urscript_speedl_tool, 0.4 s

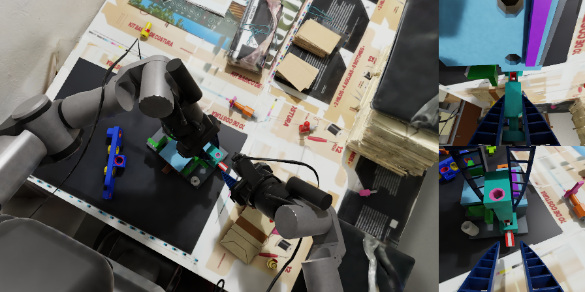R 30 903 133, -54 70 48, 71 6 71, 32. L -17 868 171, 38 86 -33, 66 -1 75, 24. Camera 971, 0 98 22, 100 0 0

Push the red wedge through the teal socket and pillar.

speedl(in_tool([-0.017, 0.002, 0.033, 0.00, -0.02, -0.11]), a=5) # right
rq_move(176) # right
speedl(in_tool([-0.003, 0.000, 0.000, 0.00, 0.00, 0.00]), a=5) # left
rq_move(232) # left
